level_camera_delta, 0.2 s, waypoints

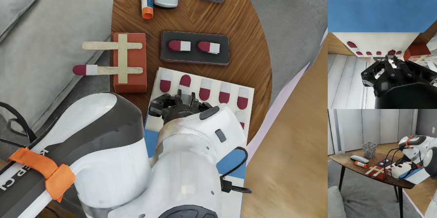R 61 589 188, 9 75 66, -98 -6 20, 25. Camera 629, 3 96 27, 100 -3 0

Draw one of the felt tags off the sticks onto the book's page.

R498522500500502499475
